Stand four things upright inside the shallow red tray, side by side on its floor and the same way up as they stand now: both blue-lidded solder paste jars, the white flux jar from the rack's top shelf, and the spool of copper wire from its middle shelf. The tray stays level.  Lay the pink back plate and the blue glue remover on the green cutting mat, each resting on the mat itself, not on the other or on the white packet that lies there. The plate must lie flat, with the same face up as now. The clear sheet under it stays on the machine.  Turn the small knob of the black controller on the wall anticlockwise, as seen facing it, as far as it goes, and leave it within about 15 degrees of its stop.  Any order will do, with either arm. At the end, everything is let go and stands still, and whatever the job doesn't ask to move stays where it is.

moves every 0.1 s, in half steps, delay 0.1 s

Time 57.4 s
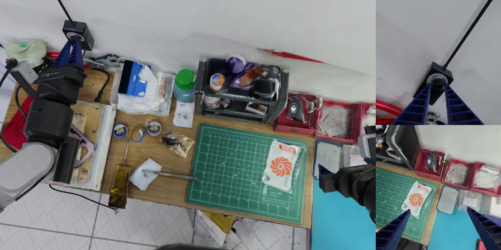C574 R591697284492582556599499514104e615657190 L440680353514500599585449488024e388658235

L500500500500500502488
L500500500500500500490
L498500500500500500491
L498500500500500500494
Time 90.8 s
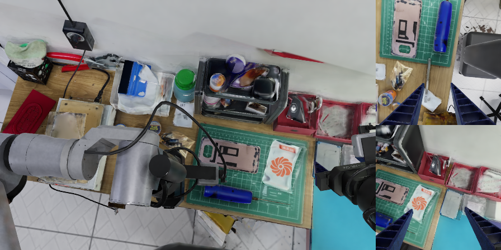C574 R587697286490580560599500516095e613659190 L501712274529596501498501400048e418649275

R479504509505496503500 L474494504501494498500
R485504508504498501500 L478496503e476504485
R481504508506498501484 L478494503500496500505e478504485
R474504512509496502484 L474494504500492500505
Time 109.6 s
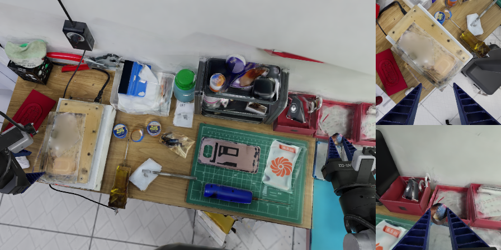C574 R601721305496534594600500505029e599671176 L419700286534591525560500420057e386590222

hold
Re491506498
Re491508498
hold
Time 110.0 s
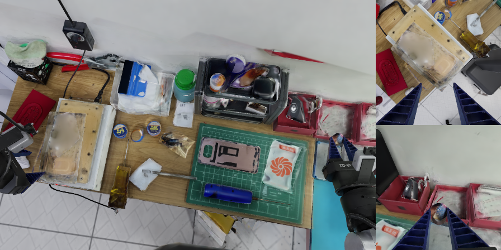C574 R601721305496534594600500505029e599671177 L419700286534591525560500420057e386590222

hold
hold
hold
hold
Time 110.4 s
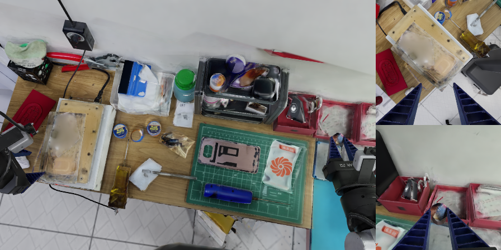C574 R601721305496534594600500505029e598672177 L419700286534591525560500420057e386590222

R501502512e490514509
R501506522e490518519
R501502522
R501504522
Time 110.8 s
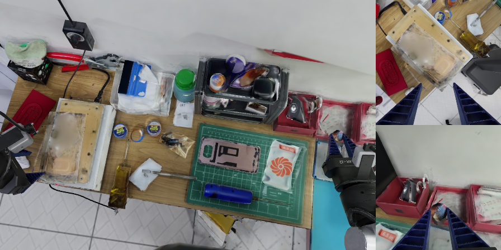C574 R601722308496534594600500504029e597674179 L419700286534591525560500420057e386590222

R500508527
R501506522
R501506520
R500508525
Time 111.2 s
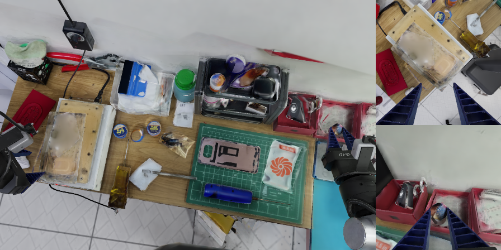C574 R602723312496534594600500504029e598675183 L419700286534591525560500420057e386590222

R499504523
R499506521
R499508523
R499506521
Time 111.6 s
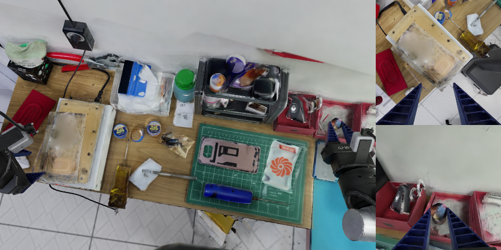C574 R602725317496534594600500504029e598676188 L419700286534591525560500420057e386590222

R500506518
R500508518
R500508518
R501506512
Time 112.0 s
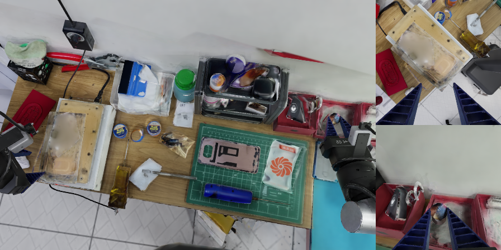C574 R603726321496534594600500504029e599677192 L419700286534591525560500420057e386590222

R500506510
R500508510
R500508510
R500508510
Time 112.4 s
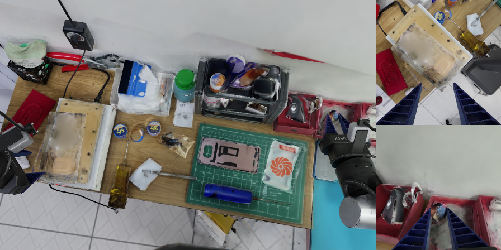C574 R603728323496534594600500504029e599677195 L419700286534591525560500420057e386590222

R500506510
R499502506
R501502504
R499504504
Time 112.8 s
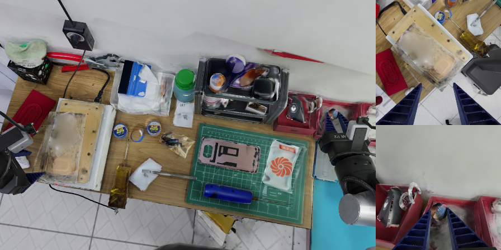C574 R603729324496534594600500504029e600676197 L419700286534591525560500420057e386590222

R499506504
R499506504
R501506504
R499506506
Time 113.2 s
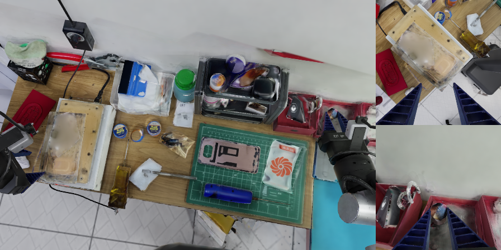C574 R603730325496534594600500504029e600676198 L419700286534591525560500420057e386590222

R499504504
R499504502
R500506502
R500506500
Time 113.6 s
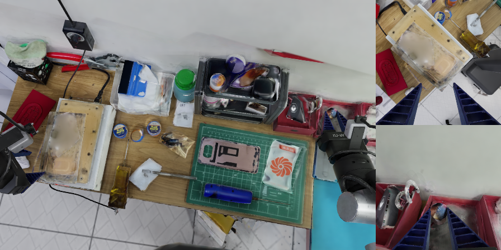C574 R603731325496534594600500504029e601676199 L419700286534591525560500420057e386590222

R500506500
R498508500
R499506502e494506501
R499502502500502500514
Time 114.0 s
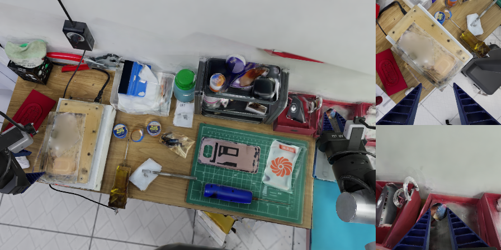C574 R603733325496534594600500505029e601675200 L419700286534591525560500420057e386590222

R500498500500502500508
Re511490502
Re517486504
R494500501
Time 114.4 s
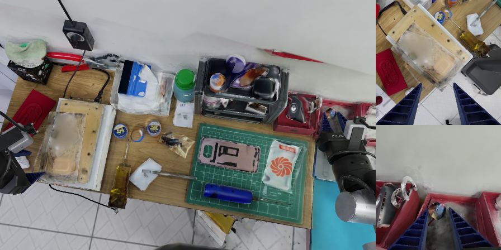C574 R603733325497534594600500504038e600677199 L419700286534591525560500420057e386590222

hold
hold
hold
hold
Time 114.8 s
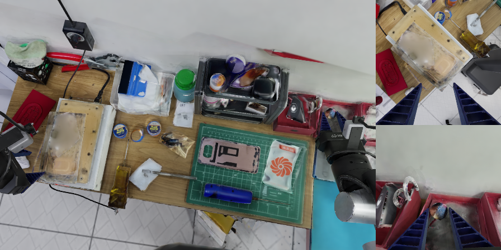C574 R603733325497535594600500504038e600676200 L419700286534591525560500420057e386590222

hold
hold
hold
hold
